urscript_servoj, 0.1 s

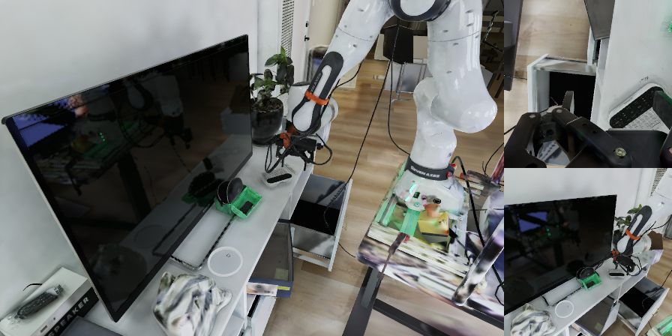R joints 40 18 -24 -147 24 163 66, 429 89 663, 0 1 -100, 95 31 0, 86. Camera 12 960 1301, 49 -67 -56, -81 -58 0
servoj([0.6979, 0.3226, -0.4241, -2.5576, 0.4188, 2.8460, 1.1494])
rq_move(3)

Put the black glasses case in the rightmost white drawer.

servoj([0.8233, 0.3413, -0.4708, -2.4104, 0.3275, 2.7354, 1.3517])
rq_move(0)
